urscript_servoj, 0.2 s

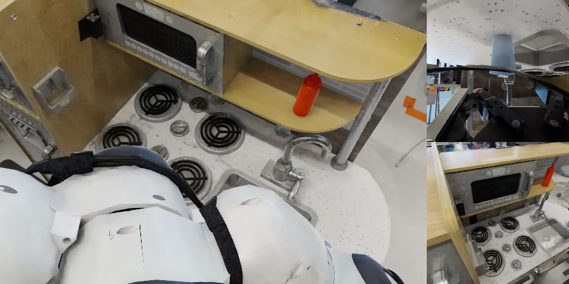R joints -31 68 -26 -90 96 99 -152, 530 -349 87, 67 55 -50, -64 77 0, 75. Camera 215 -306 897, 44 30 -84, 56 -83 0
servoj([-0.5392, 1.1844, -0.4466, -1.5654, 1.6679, 1.7286, -2.6554])
rq_move(37)

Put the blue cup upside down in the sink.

servoj([-0.5458, 1.2435, -0.4351, -1.4769, 1.6810, 1.7440, -2.6200])
